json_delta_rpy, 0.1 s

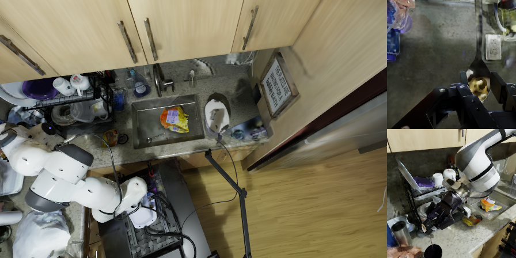R 447 495 498, 10 90 -42, -99 12 1, 34. Camera -156 -297 1464, 34 -15 -93, -40 -92 0

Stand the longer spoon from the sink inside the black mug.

{"arm": {"position": {"x": 0.0, "y": -0.1, "z": -13.5}, "grip": 0.00}}
